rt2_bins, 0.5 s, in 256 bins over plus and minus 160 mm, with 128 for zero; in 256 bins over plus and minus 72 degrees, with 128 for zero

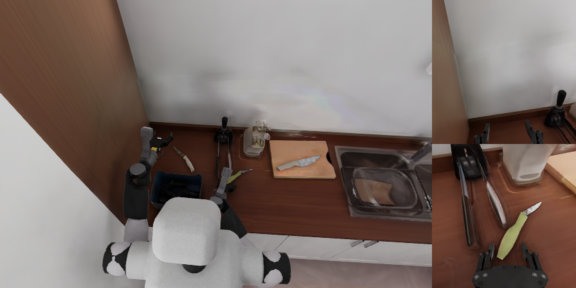R 468 -110 21, 75 -24 -61, -31 -95 -1, 53. L 574 218 280, 96 -14 -24, -15 -99 1, 70. Camera -134 -42 1257, 56 0 -83, 5 -100 3

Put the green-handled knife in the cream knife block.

0 127 110 123 127 126 128 145 128 128 128 128 128 128 0
